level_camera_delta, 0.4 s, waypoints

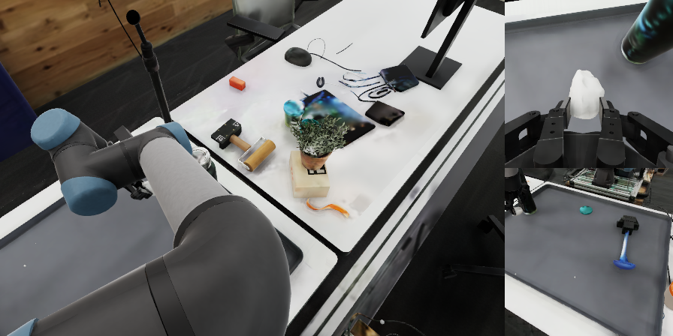R -274 686 436, 23 95 18, 62 0 -78, 31. Camera 812, 0 81 59, 100 0 0

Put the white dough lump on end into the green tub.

R590483598477443518469
